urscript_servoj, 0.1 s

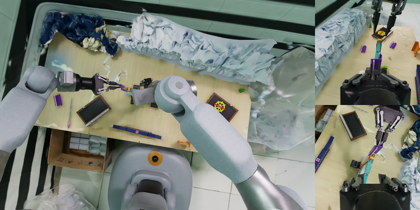R joints -127 -78 93 72 57 -21 -56, 569 105 305, 12 39 -91, 92 30 25, 36. L joints 119 51 -46 -70 -98 -18 64, 577 215 257, 15 -77 -62, -98 -18 -2, 8. Camera 473 15 987, 6 2 -100, 15 -99 -1
servoj([-2.2172, -1.3607, 1.6208, 1.2519, 0.9978, -0.3727, -0.9705]) # right
rq_move(165) # right
servoj([2.0736, 0.8819, -0.7999, -1.2204, -1.7166, -0.3132, 1.1182]) # left
rq_move(234) # left

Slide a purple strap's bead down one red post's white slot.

rq_move(166) # right
servoj([2.1902, 0.9361, -0.8650, -1.0347, -1.7338, -0.3673, 1.2958]) # left
rq_move(255) # left
